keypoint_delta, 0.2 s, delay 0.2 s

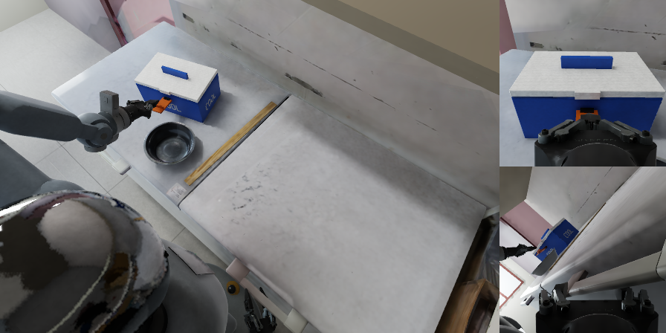R 13 915 54, -25 9 96, 67 74 11, 66. L -341 749 681, 33 50 80, 93 0 -38, 0. Camera 883, 0 88 48, 100 0 0

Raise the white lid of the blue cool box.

R500482499509505501493487500 L510518528500500501500500501
